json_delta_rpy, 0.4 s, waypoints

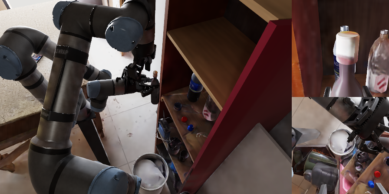R 303 -90 646, 1 1 -100, 82 57 1, 64. L 408 16 436, 96 -4 -26, -5 -100 0, 43. Camera 113 -574 1194, 23 56 -80, 92 -39 0

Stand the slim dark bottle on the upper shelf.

{"right": {"grip": 0.74}, "left": {"position": {"x": 158.9, "y": -156.8, "z": -2.8}, "rotation": {"roll": -0.4, "pitch": 0.2, "yaw": -1.5}, "grip": 0.04}}
